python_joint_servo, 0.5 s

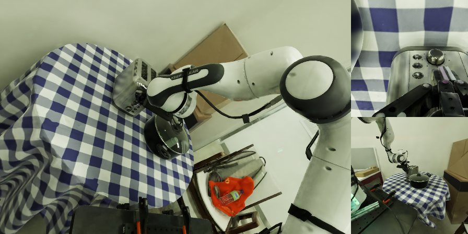R joints 19 42 -9 -118 10 175 7, 638 85 105, 28 -1 -96, 8 100 1, 0. Camera 18 512 612, 62 -64 -46, -15 -67 73
arm.servo_j([0.328, 0.733, -0.165, -2.055, 0.180, 3.060, 0.130])
arm.gripper.move(0.000)

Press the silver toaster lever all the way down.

arm.servo_j([0.326, 0.731, -0.163, -2.053, 0.180, 3.058, 0.130])
